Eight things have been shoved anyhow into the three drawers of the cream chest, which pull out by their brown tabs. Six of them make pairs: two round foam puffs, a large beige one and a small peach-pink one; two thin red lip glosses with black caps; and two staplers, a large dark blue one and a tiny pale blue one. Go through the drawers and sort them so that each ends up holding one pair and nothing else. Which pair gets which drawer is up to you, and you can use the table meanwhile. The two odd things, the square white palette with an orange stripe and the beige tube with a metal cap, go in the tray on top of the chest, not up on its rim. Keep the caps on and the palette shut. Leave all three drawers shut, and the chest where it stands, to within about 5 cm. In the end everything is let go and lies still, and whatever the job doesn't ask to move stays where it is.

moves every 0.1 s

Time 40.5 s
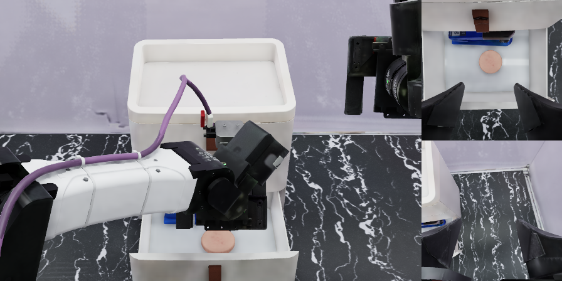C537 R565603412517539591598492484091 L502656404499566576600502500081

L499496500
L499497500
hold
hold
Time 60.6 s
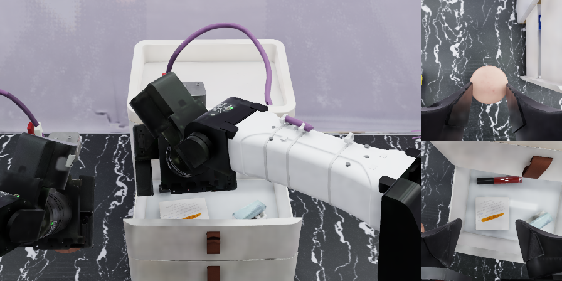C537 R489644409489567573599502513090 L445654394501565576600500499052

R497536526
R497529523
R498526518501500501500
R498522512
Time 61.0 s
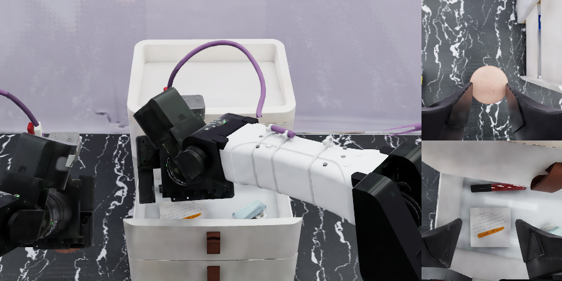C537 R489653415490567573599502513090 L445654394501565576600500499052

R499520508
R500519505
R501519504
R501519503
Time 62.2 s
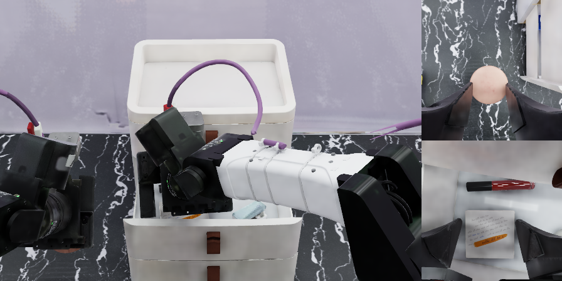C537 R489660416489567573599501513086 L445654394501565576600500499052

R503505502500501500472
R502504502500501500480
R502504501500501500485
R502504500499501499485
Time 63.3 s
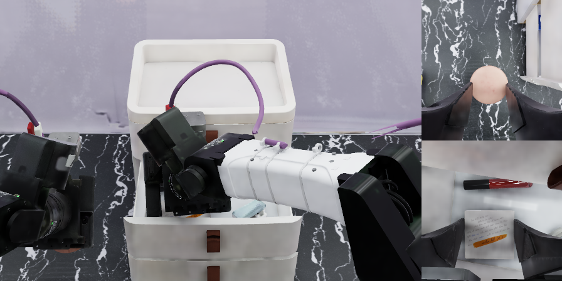C537 R490660416491569572599500513078 L445654394501565576600500499052

R505459485496500496490
R504441485498501498490
R495427491503500502490
R489422494506500506490
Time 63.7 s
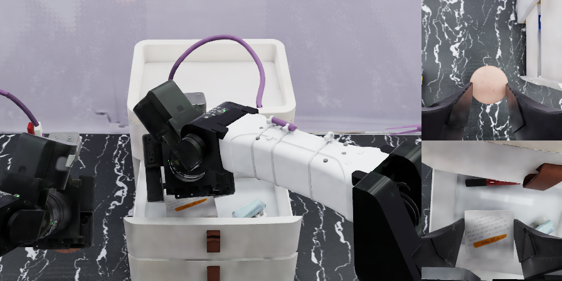C537 R491649414493571570599498512078 L445654394501565576600500499052

R491442495505500505490
R495463494504500503490
R500482494
R500488495
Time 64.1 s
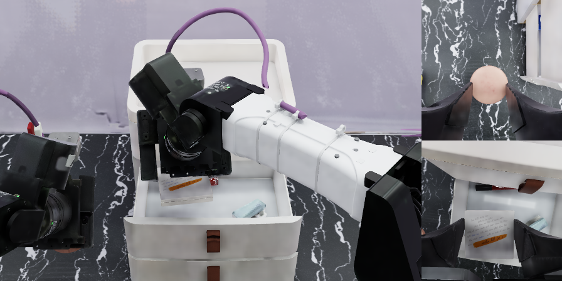C537 R489640413491569572599500513078 L445654394501565576600500499052

R499486496
R498486497
R498485498503500502490
R498485499503501502490
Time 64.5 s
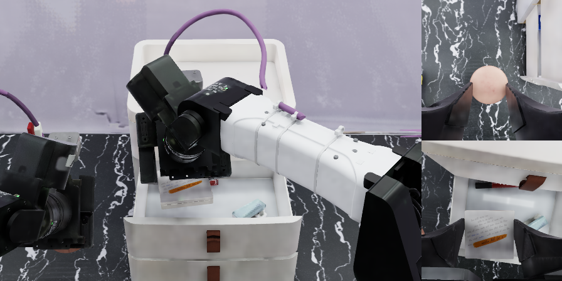C537 R489640412491570571599499513078 L445654394501565576600500499052

R499485500503501502490
R499486501503501502490
R500489501
R500493500
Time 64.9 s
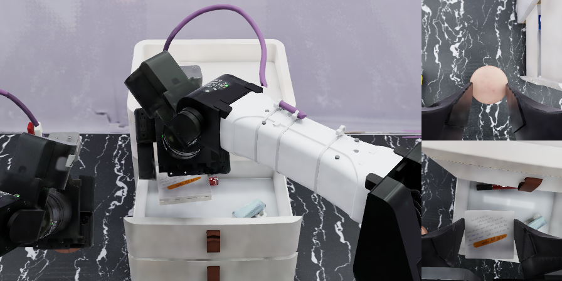C537 R489638413491568573599500512078 L445654394501565576600500499052

R500494500
R500494500
R500494500
R500495500
R500495500
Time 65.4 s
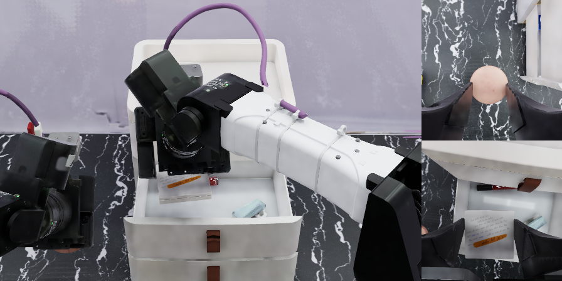C537 R489638413491568573599500512078 L445654394501565576600500499052

R500496500
R500498500
hold
hold
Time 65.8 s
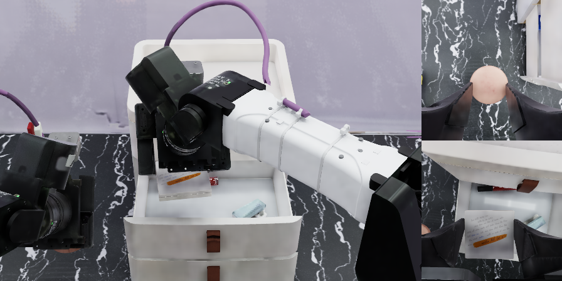C537 R489636413491567574599501512078 L445654394501565576600500499052

R500503500
R500502500
R500502500
R500503500
R500502500
R500502500
R500502500
R507486505504501500490
R514470511509502501490
R522444516516504502490
R528422520522505504490
R531406525526506506490
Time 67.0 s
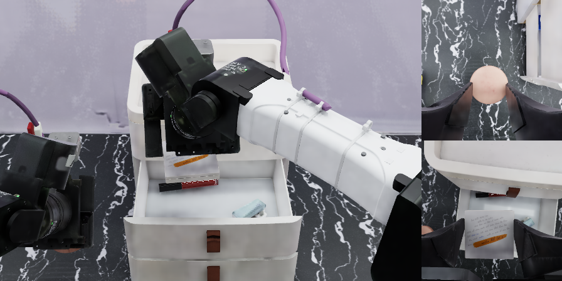C537 R493624414491559580599501510078 L445654394501565576600500499052

R531399529529506507490
R529401533530506508490
R529409535530505507490
R527439551524504504490
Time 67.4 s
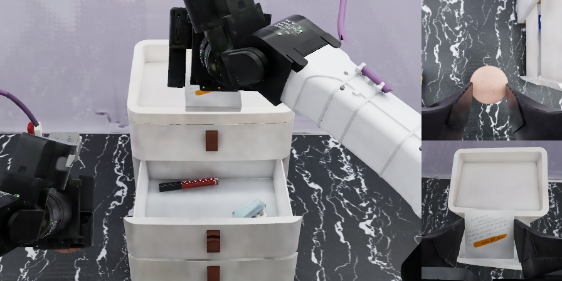C537 R502596422491535593599508506078 L445654394501565576600500499052

R526464567520504501490
R522498579513503498490
R513533585506502496490
R503564572495499492490
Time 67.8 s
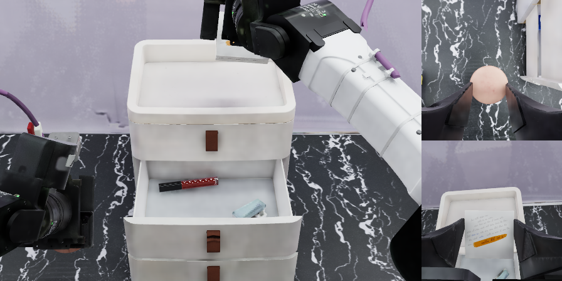C537 R513590442500522598600508498078 L445654394501565576600500499052

R498575556489498490490
R495563534487497491490
R495550518488497493490
R495539511491497495490
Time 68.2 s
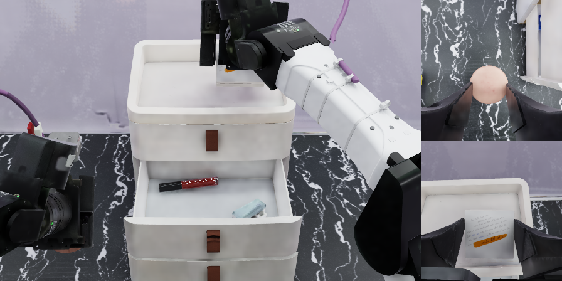C537 R513607451502532595600501497078 L445654394501565576600500499052

R496536509494497497490
R497531509496497498490
R497530509496497498490
R498520507497497499490
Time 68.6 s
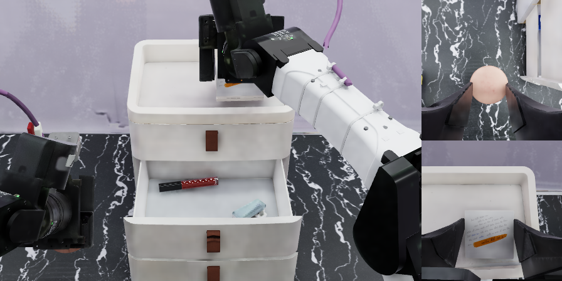C537 R512614451503537593600498498078 L445654394501565576600500499052

R498508508
R499507508500498500514
R499507508500498500511
R499507508500498500510
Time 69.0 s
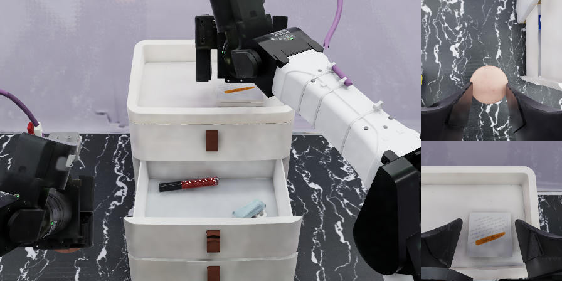C537 R512614452502537593600498499089 L445654394501565576600500499052

R499507508
R498508506
R497509504
R497510503
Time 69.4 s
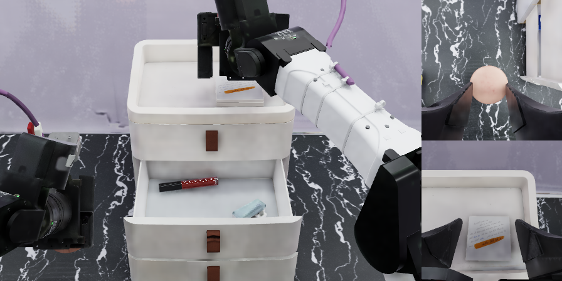C537 R513613453501536593600499500089 L445654394501565576600500499052

R497510502
R499507501
R500504499
R500500498
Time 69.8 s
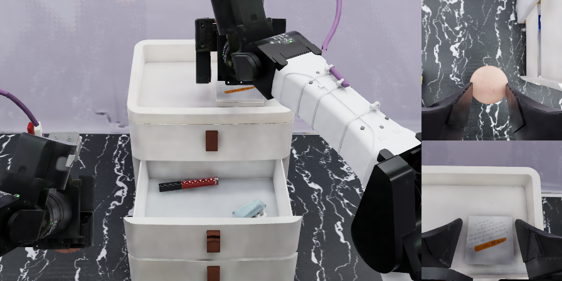C537 R512616454500537593600498500089 L445654394501565576600500499052

R500498498
R500498498
R500498498
R500498498
R500498498
R501498498
R501498498
R501499499
R501499499
R499481500505501502500
R497464501510501504500
R496455485513502506491
R497448470516503507491
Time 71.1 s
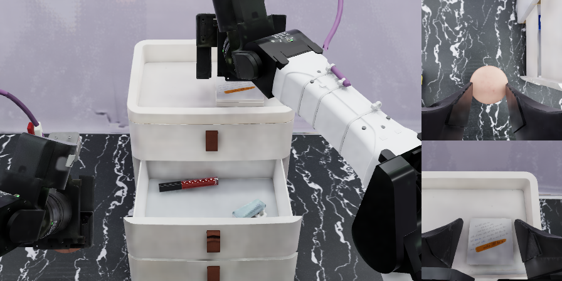C537 R512614453501535594600499500083 L445654394501565576600500499052

R494459442511504505477
R491463424507504504483
R486480424506503505479
R485504430503503505490
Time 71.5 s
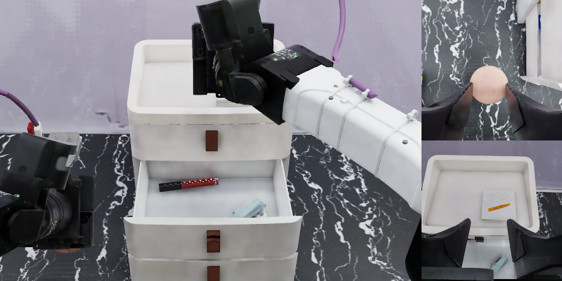C537 R507607430499530595600499502058 L445654394501565576600500499052

R487533449501503504493
R487549466499504503500
R489551479499504503500
R491545485500504503500
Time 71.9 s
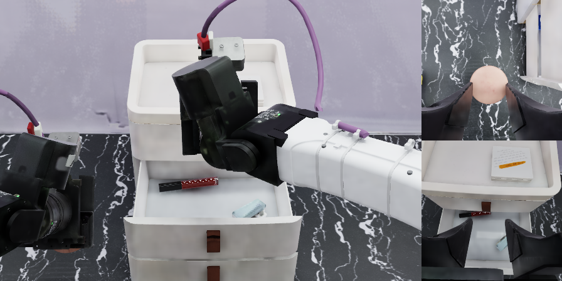C537 R503624416499536593600496503055 L445654394501565576600500499052

R494533488501503503500
R495525489501503503500
R497511494502503503500
R499501498503503504500
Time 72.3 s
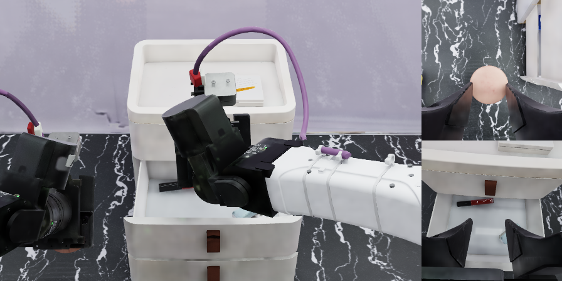C537 R501633413499537593600495503055 L445654394501565576600500499052

R500496500503503504500
R501496501502503503500
R502497500502503503500
R502497500502503502500
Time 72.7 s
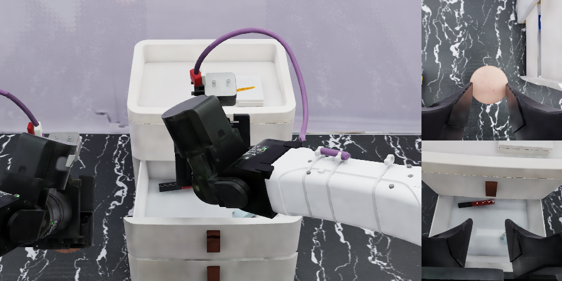C537 R501633413499536593600496502055 L445654394501565576600500499052

R502497500502503502500
R501497499
R500498499
hold
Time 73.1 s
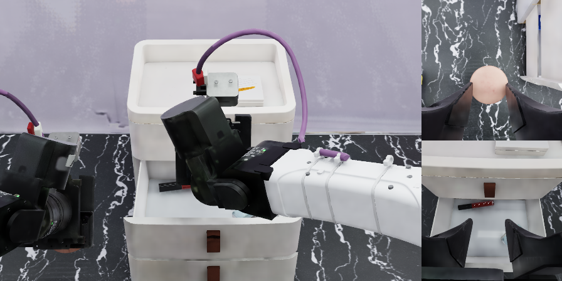C537 R501632413501535594600497500055 L445654394501565576600500499052

hold
hold
hold
R499502514500499500500
R498505528501498501500
